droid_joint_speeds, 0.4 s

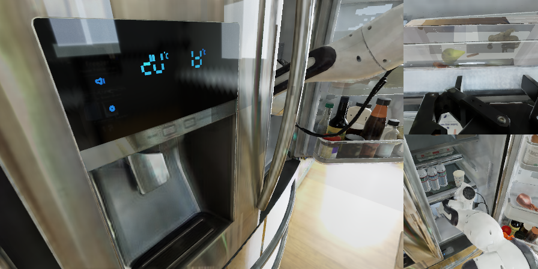R joints -8 22 3 -103 22 167 -28, 794 -77 167, 68 4 -74, -5 100 1, 88. Camera 272 547 497, 67 -61 -43, -69 -72 -5

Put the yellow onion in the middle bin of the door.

[0.06, -0.46, -0.15, -0.28, -0.28, 0.01, 0.41, 0.00]
